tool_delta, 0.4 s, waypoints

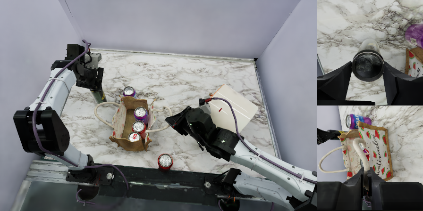R 58 654 296, -43 52 74, 61 77 -18, 9. L -295 698 485, 9 87 48, 98 0 -19, 57. Camera 855, 1 88 48, 100 -2 0

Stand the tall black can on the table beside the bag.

R500500500500500500497 L483502502498494501459
